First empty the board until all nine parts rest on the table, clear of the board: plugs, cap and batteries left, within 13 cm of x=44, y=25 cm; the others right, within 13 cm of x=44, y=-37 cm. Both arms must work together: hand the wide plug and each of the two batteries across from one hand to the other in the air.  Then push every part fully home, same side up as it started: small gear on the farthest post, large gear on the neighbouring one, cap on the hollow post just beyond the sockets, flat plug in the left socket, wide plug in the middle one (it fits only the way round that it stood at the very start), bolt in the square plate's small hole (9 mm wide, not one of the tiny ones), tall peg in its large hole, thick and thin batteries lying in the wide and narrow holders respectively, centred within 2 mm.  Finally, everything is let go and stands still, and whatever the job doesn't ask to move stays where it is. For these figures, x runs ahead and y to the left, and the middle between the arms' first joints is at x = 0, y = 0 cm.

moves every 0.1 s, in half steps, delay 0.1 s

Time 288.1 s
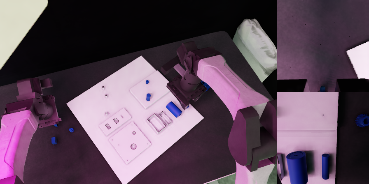C562 R545682332493600506579502561053 L419687315487592538596503527007

R497480508506500502500 L502506501
R498482506 L502504501
R499488502 L501504498
R501496498 L501504498
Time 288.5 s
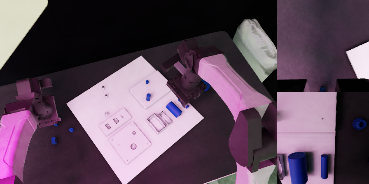C562 R545680333492599508579501562053 L419687316488592538596502527007

L503504499
R501504496 L503504499
R501506496 L501504498
R501504498 L503504499
R501504498 L503504499
R501504498 L503504499
R501504498 L501504498
R500504500 L501504498
R500504500 L501504498
R500504500500500500480 L501500498500500500526
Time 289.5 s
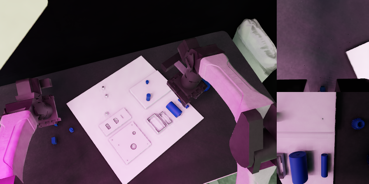C562 R545679333492599509579501562053 L419687316488591539596502527007

R500504500500500500480 L503496499500500500526
R491512509500500500492 L501496498500500500524
R482520521500500500510 L500486500
R475532532 L497462503
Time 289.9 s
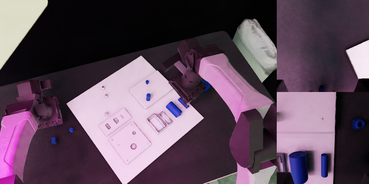C562 R544679334492599509579501562032 L419689315489592538597501526034

R468544538 L497440503
R472554527 L509402497506504502500
R481558519 L524368491513508500500
R489550513 L561362470528518499500
